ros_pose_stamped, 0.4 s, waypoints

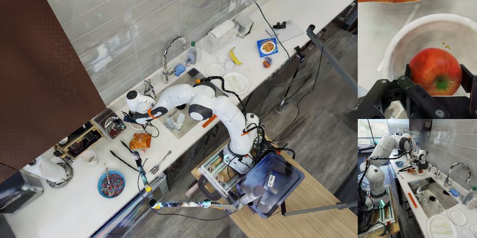R 601 346 225, 0 0 -100, 82 58 0, 66. Camera -145 622 1713, 34 -30 -89, -65 -76 0
pose: {position: {x: 0.6014, y: 0.3465, z: 0.2250}, orientation: {x: -0.459, y: -0.888, z: -0.001, w: 0.003}}
gripper: {position: 0.0664}

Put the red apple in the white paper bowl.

pose: {position: {x: 0.6074, y: 0.3487, z: 0.2191}, orientation: {x: -0.461, y: -0.887, z: 0.001, w: 0.002}}
gripper: {position: 0.0325}
